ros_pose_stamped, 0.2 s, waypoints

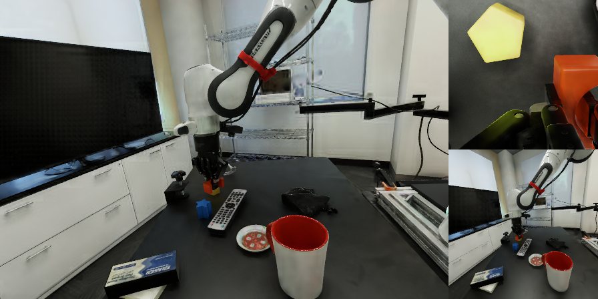R 569 -192 62, 2 0 -100, -84 54 -2, 17. Camera 400 398 357, 19 -94 -29, -98 -16 -12
pose: {position: {x: 0.5689, y: -0.1921, z: 0.0624}, orientation: {x: -0.477, y: 0.879, z: -0.005, w: 0.010}}
gripper: {position: 0.0169}

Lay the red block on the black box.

pose: {position: {x: 0.5370, y: -0.1224, z: 0.1058}, orientation: {x: -0.485, y: 0.875, z: 0.001, w: -0.001}}
gripper: {position: 0.0000}
